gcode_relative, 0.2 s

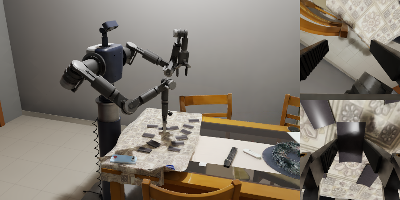R 452 -32 38, 0 1 -100, 35 -94 0, 47. L 462 382 309, -5 -1 -100, -67 -74 4, 75. Camera 950 -1673 869, -32 88 -34, 94 35 0

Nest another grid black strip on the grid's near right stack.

T1 G91 G1 X0.2 Y-0.6 Z0.7 A0.0 B0.0 C0.0 S43.5
